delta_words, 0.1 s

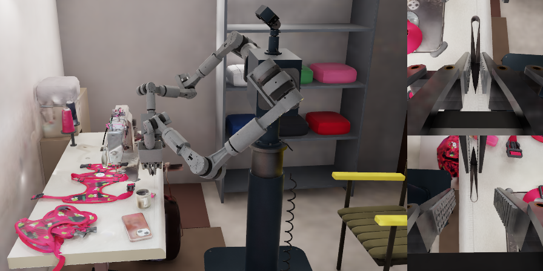R -228 749 1764, 4 87 -49, -100 0 -9, 50. L -220 782 1693, -4 82 57, 100 -1 9, 11. Base. Camera 846, 0 34 94, 100 0 0

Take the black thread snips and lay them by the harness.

R right 0 tipaway 0 open 1 L left 5 down 6 near 1 tipaway 0 close 9 B500500500
